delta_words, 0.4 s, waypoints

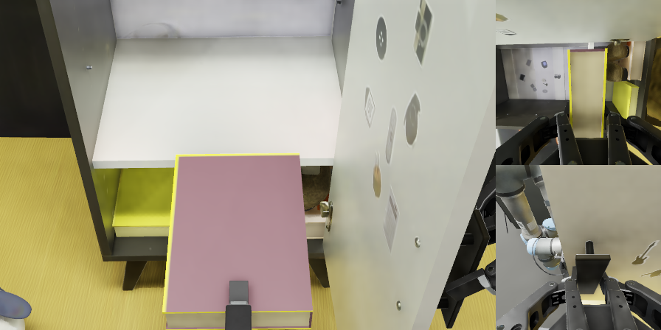R 182 489 347, -77 64 -6, -8 0 100, 32. L -10 666 430, 0 -6 100, 0 100 6, 44. Camera 1013, 0 72 70, 100 0 0

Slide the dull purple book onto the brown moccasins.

R close 32 L right 30 down 61 away 5 tipnear 1 cw 2 close 40
